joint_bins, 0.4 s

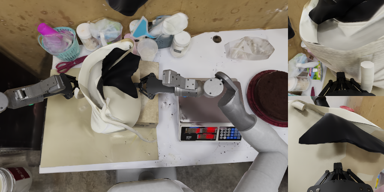R joints 48 48 -41 -112 50 24 39, 409 22 378, 19 96 -19, 96 -15 22, 0. L joints -57 82 39 -107 -48 24 -60, 440 219 362, 42 -73 -55, -90 -27 -33, 0. Camera 174 8 975, 31 -2 -95, -7 -100 0

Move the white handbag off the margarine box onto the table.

128 120 124 120 126 134 117 0 134 149 128 126 118 111 126 0
